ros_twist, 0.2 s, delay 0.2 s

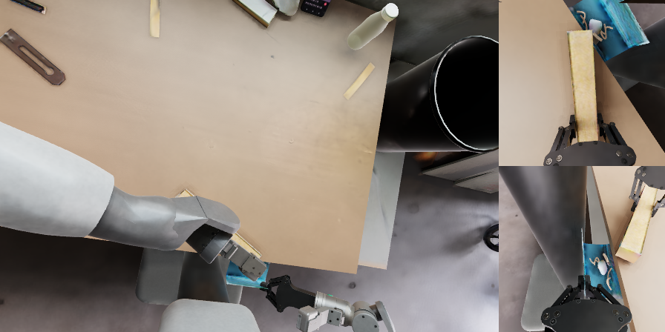R 43 -152 7, 2 87 -49, 100 -2 1, 2. L 183 -6 27, -14 -22 -97, -86 52 1, 32. Camera 308 80 699, 7 -19 -98, 19 -96 20

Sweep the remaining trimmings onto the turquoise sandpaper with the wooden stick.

right_twist: {linear: {x: -0.051, y: -0.093, z: 0.108}, angular: {x: -0.01, y: 0.02, z: -0.12}}
right_gripper: {position: 0.000}
left_twist: {linear: {x: 0.074, y: 0.002, z: -0.007}, angular: {x: 0.01, y: -0.01, z: 0.00}}
left_gripper: {position: 0.000}
